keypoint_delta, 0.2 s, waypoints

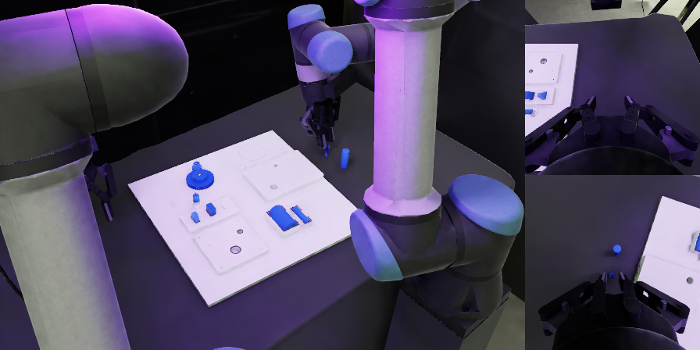R 145 783 1045, 20 97 -15, -62 0 -78, 25. L -322 743 735, 26 88 -40, -85 0 -53, 57. Camera 835, 0 65 76, 100 0 0

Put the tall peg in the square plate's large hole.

R502514501503500502498500495 L500500500496500498504500502
